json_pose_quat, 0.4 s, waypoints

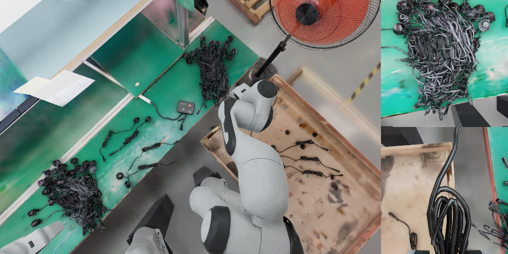R 254 -574 386, 0 1 -100, 100 3 0, 26. L 307 397 453, 4 -3 -100, 0 -100 3, 78. Camera 226 -239 1246, 13 -10 -99, -59 -81 0
{"right": {"position": [0.254, -0.574, 0.386], "rotation": [0.004, -0.696, -0.718, -0.002], "gripper": 0.026}, "left": {"position": [0.307, 0.397, 0.453], "rotation": [0.014, 1.000, 0.002, 0.019], "gripper": 0.078}}

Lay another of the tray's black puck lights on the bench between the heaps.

{"right": {"position": [0.251, -0.566, 0.388], "rotation": [0.000, -0.696, -0.718, 0.000], "gripper": 0.017}, "left": {"rotation": [0.014, 1.000, 0.001, 0.016]}}
